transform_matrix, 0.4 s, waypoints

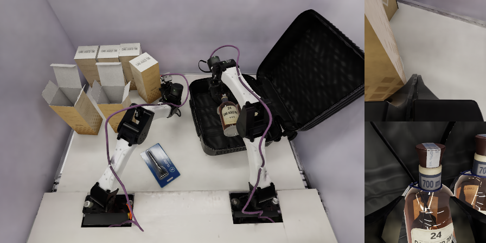R 497 -218 115, 38 -27 -89, 9 -94 33, 59. L 602 101 37, 88 42 -22, 42 -91 -1, 0. Camera -108 10 852, 52 -2 -85, -1 -100 1
right matrix: 0.922 0.089 0.377 0.497 0.203 -0.940 -0.273 -0.218 0.330 0.328 -0.885 0.115; gripper: 0.059
left matrix: 0.199 0.425 0.883 0.602 0.084 -0.905 0.417 0.101 0.976 -0.009 -0.216 0.037; gripper: 0.000

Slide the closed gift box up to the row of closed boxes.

right matrix: 0.922 0.089 0.378 0.497 0.202 -0.941 -0.273 -0.218 0.331 0.328 -0.885 0.116; gripper: 0.060
left matrix: 0.171 0.476 0.863 0.591 0.084 -0.879 0.468 0.138 0.982 -0.008 -0.190 0.052
